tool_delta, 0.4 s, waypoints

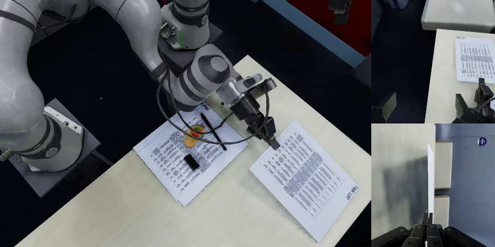R 260 687 201, 61 23 -76, 17 -97 -16, 2. L 352 394 410, 36 88 -31, -67 1 -74, 88. Camera 755, 0 93 36, 100 0 0

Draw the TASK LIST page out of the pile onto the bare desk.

R503486499511501500528 L500500500500499500500
